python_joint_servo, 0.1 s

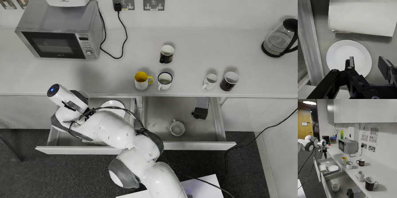R joints 20 47 20 -71 -25 105 60, 615 359 14, -2 -23 -97, 26 94 -23, 46. Camera 134 113 1073, 44 -10 -89, -21 -98 0
arm.servo_j([0.353, 0.822, 0.354, -1.232, -0.444, 1.835, 1.056])
arm.gripper.move(0.046)

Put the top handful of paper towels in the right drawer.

arm.servo_j([0.455, 1.009, 0.326, -1.049, -0.451, 1.798, 1.127])
